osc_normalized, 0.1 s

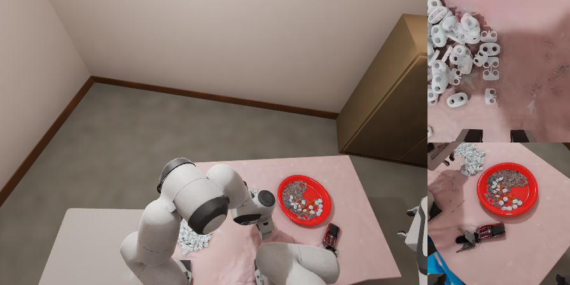R 113 -625 370, 21 24 -95, 74 -67 0, 78. L 222 -163 53, -1 2 -100, -96 -27 0, 20. Camera -107 20 1199, 57 1 -82, -1 -100 -2

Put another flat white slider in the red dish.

[0.000, 0.000, 0.000, 0.000, 0.000, 0.000, -1.00, 0.000, 0.000, 0.000, 0.000, 0.000, 0.000, 0.46]
